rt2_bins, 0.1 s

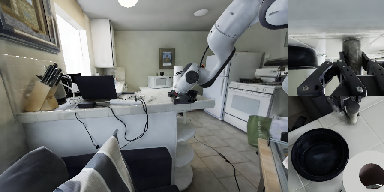R 650 -122 36, 62 -59 -51, 69 72 1, 37. Camera 228 683 251, 66 -71 -22, -74 -67 -4

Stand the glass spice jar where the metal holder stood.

0 128 127 126 128 128 128 255
